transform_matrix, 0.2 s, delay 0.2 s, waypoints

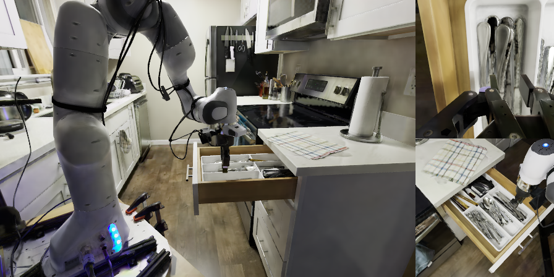R 495 -77 -72, 0 1 -100, 72 70 0, 32. Camera -134 -568 361, 68 64 -34, 68 -73 -1
matrix: -0.695 0.719 -0.004 0.495 0.719 0.695 0.010 -0.077 0.010 0.004 -1.000 -0.072; gripper: 0.032

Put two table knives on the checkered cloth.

matrix: -0.688 0.725 0.002 0.507 0.725 0.688 -0.003 -0.086 -0.004 -0.001 -1.000 -0.093; gripper: 0.031
